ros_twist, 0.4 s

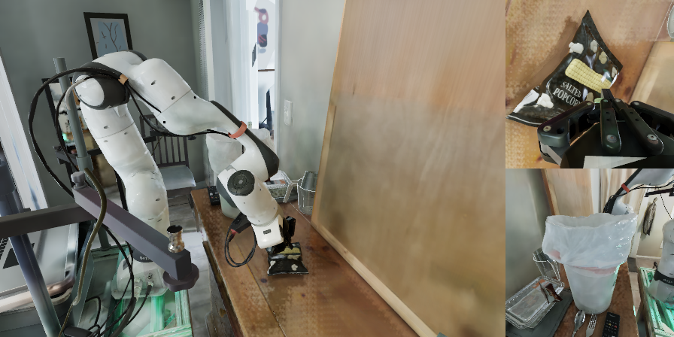R 407 -160 64, 50 29 -82, 71 40 58, 0. Camera 77 -878 635, 26 89 -37, 96 -28 0

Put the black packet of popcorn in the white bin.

twist: {linear: {x: -0.007, y: 0.000, z: -0.018}, angular: {x: 0.00, y: 0.00, z: 0.00}}
gripper: {position: 0.000}
